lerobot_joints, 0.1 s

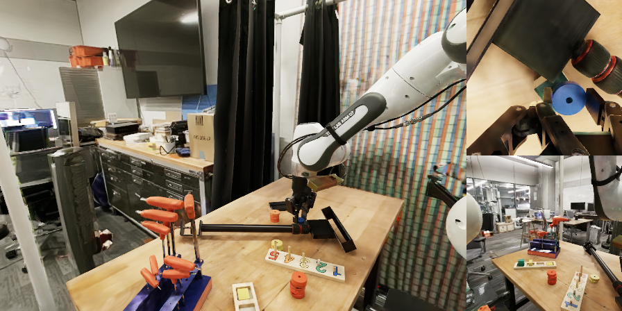R joints 99 -27 -125 -126 -30 137 5, 496 -235 47, -1 4 -100, 20 98 4, 36. Camera 135 456 475, 69 -68 -24, -71 -70 -3
{"j1.pos": 99.0, "j2.pos": -27.3, "j3.pos": -124.6, "j4.pos": -125.5, "j5.pos": -29.6, "j6.pos": 137.5, "j7.pos": 5.4, "grip.pos": 44}

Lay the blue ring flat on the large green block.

{"j1.pos": 101.8, "j2.pos": -27.7, "j3.pos": -126.5, "j4.pos": -123.8, "j5.pos": -31.9, "j6.pos": 137.4, "j7.pos": 8.0, "grip.pos": 0}
